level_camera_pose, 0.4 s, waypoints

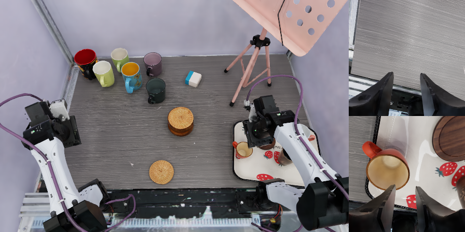R 283 853 366, -5 96 27, 98 0 18, 29. L -383 775 349, -13 87 48, 96 0 28, 38. Camera 951, -2 86 50, 100 2 0
R571713342495596527598500518029 L404694337487587548596500528038

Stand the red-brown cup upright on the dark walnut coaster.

R570722345494595531598500519028 L404694337487587548596499528038
